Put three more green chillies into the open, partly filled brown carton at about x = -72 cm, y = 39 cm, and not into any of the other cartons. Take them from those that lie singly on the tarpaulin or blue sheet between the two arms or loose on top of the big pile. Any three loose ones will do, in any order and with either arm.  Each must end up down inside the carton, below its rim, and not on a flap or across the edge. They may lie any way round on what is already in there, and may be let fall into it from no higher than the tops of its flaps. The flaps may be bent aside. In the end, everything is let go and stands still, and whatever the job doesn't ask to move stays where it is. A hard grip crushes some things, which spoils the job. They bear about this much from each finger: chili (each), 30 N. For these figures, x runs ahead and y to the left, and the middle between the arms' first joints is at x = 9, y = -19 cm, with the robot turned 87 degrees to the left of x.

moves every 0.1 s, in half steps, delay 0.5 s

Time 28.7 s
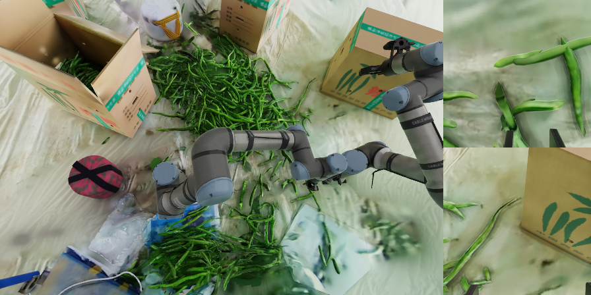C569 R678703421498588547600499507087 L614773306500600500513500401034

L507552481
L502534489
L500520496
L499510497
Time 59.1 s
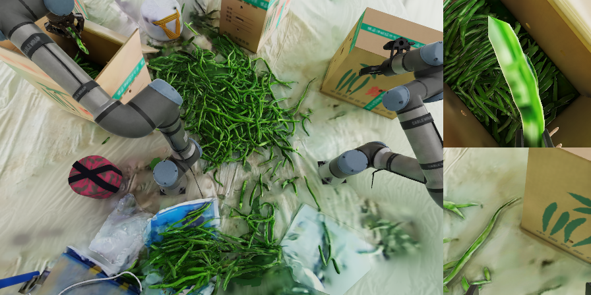C569 R678703421498588547600499507087 L361672428492598516589500545017

L497510501
L499506502
hold
hold
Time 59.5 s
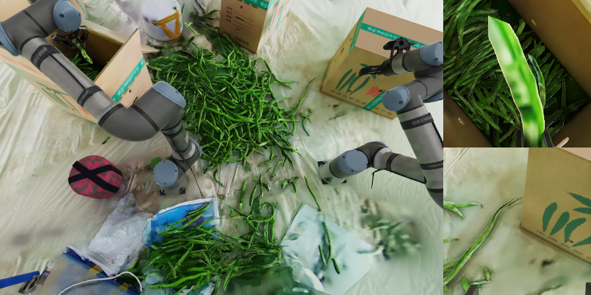C569 R678703421498588547600499507087 L358684429492598516589500545017

hold
hold
L500498500498500499523
L500498500498500499523
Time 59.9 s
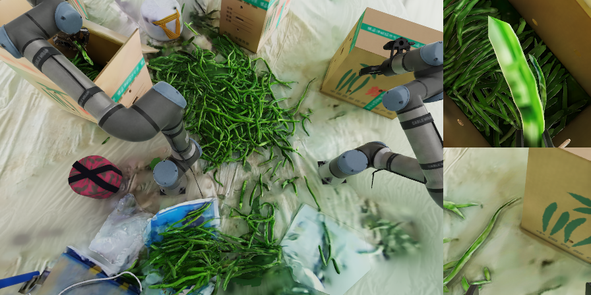C569 R678703421498588547600499507087 L358686429492598516589500545017

L500498500498500499540
L500500500500500500540
L504482498500500500540
L509466496502500501540
L518426492502500501534
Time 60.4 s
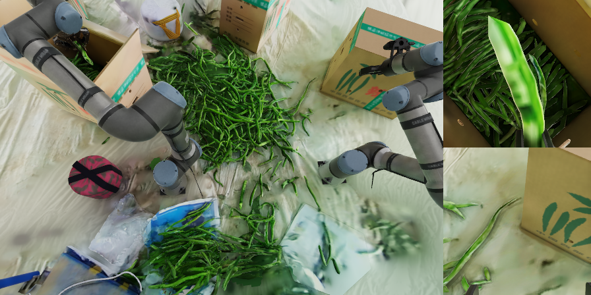C569 R678703421498588547600499507087 L358686429492598516589500545017

L527394490503500502530
L533368487503500502519
L536352486505500503508
L533366487
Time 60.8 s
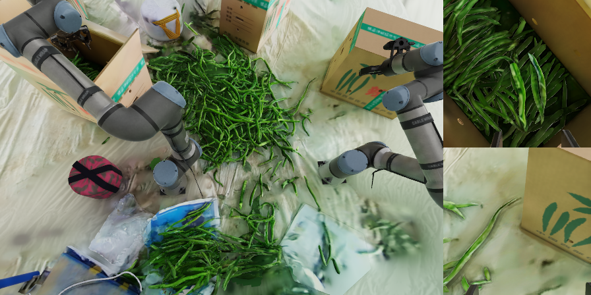C569 R678703421498588547600499507087 L358685429492599515589500545055

L529384489
L521420491
L515452495
L508474498
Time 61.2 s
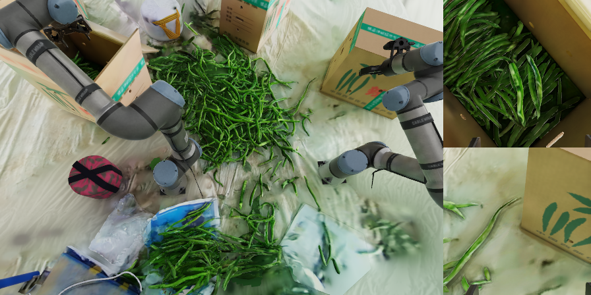C569 R678703421498588547600499507087 L361674428492598516589500545086

L503488499
L502494501
hold
hold
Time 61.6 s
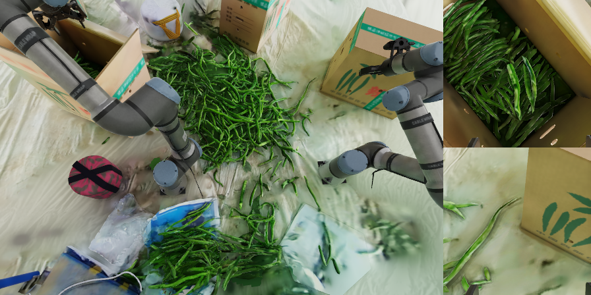C569 R678703421498588547600499507087 L364659426491598518589500545087

hold
hold
hold
hold
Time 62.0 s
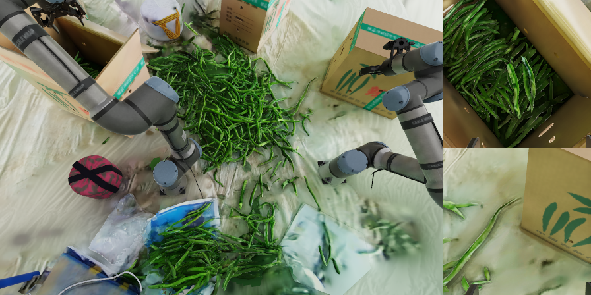C569 R678703421498588547600499507087 L365657426491598518589500545087

hold
hold
hold
hold
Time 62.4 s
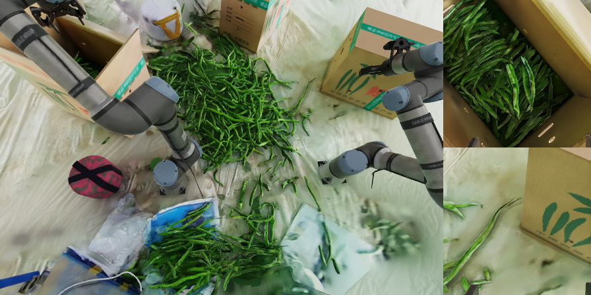C569 R678703421498588547600499507087 L365657426491598518589500545087

hold
hold
hold
hold
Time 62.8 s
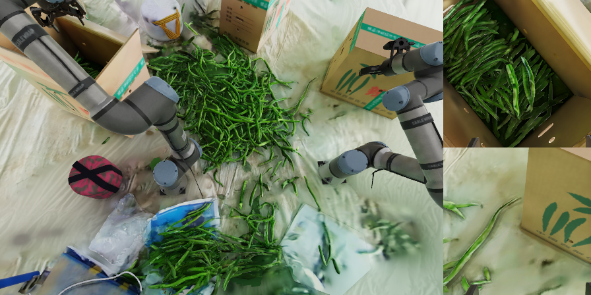C569 R678703421498588547600499507087 L365657426491598518589500545087

hold
hold
hold
hold
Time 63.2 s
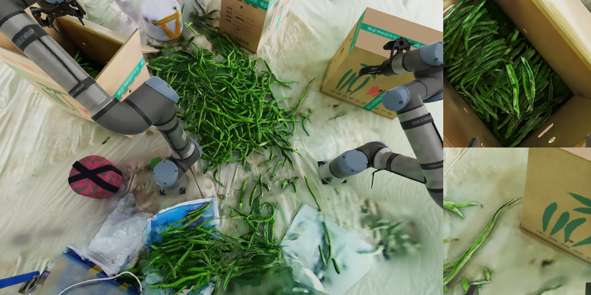C569 R678703421498588547600499507087 L365657426491598518589500545087

done
